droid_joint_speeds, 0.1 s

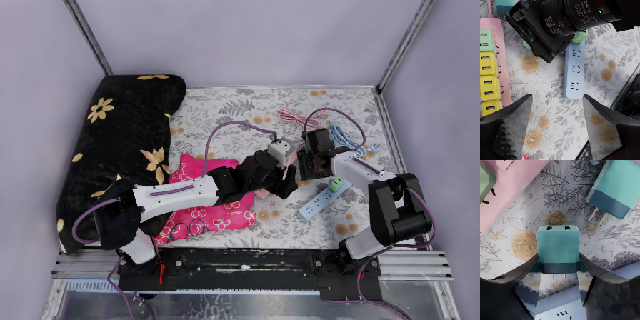R joints 16 88 48 -25 2 7, 299 -217 37, 43 9 -90, 17 -99 -2, 41. L joints -64 92 65 -2 -5 -24, 211 -119 176, 47 -74 -48, -71 -64 29, 61. Camera -181 3 952, 51 2 -86, 1 -100 -2

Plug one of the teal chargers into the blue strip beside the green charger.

[-0.71, -1.00, -0.33, -0.05, -0.95, -1.01, 1.00, 0.37, 0.76, 0.66, 0.38, 0.71, -1.00, 0.29]
